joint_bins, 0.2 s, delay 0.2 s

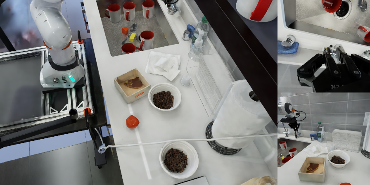R joints 18 22 7 -118 -5 155 12, 599 283 136, 24 11 -97, -28 96 4, 24. Camera 181 -791 942, 12 53 -84, 97 -22 0

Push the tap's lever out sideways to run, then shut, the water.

129 138 127 132 126 133 129 69
